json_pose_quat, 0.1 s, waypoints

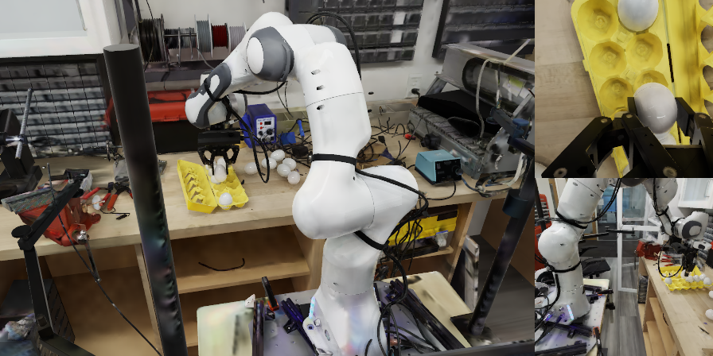R 615 216 93, 0 0 -100, 11 99 0, 43. Camera -585 289 772, 84 -17 -51, -20 -98 0
{"arm": {"position": [0.615, 0.216, 0.093], "rotation": [0.000, 0.053, 0.999, 0.000], "gripper": 0.043}}

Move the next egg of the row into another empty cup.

{"arm": {"position": [0.570, 0.193, 0.099], "rotation": [0.000, 0.320, 0.947, -0.001], "gripper": 0.003}}
